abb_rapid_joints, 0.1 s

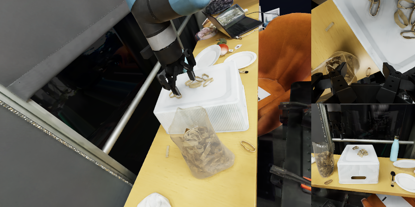R joints -188 -77 90 -104 -90 9, 593 50 289, 0 0 -100, -29 -96 -1, 68. Camera 303 371 583, 69 -44 -57, -72 -51 -48
MoveAbsJ [-188.2,-76.7,90.3,-103.9,-89.9,8.7], vmax, fine, tool0;
g_MoveTo 68.4;

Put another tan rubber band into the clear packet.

MoveAbsJ [-195.7,-72.5,93.6,-111.1,-90.2,7.3], vmax, fine, tool0;
g_MoveTo 68.2;
